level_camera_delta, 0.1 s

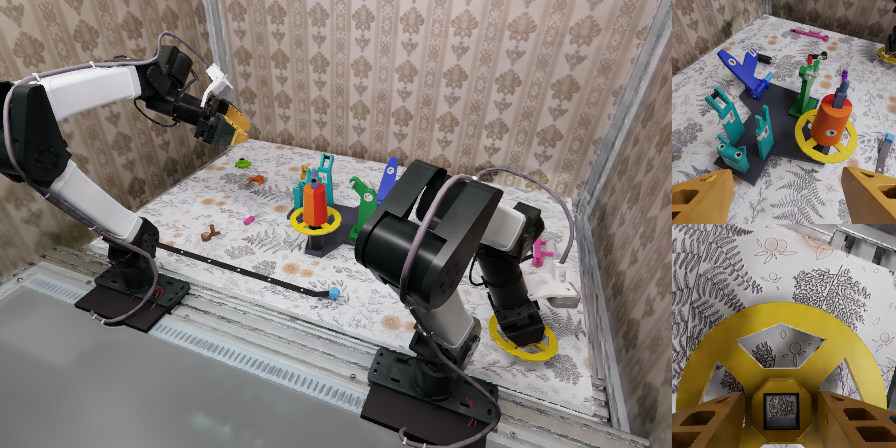R 327 554 459, 45 89 -9, -5 -8 -100, 39. L -197 324 801, 90 43 7, 10 -4 -99, 60. Camera 598, 0 58 82, 100 0 0

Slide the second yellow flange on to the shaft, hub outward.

R501445557505479497461 L500500500500500500501
